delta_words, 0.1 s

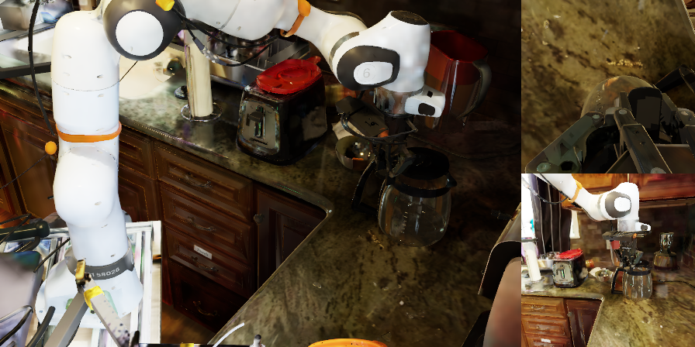R 260 721 1008, 0 100 0, -41 0 91, 31. Camera 902, 0 58 81, 100 0 0

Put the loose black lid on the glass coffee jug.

R right 5 down 12 away 2 tipaway 0 close 31
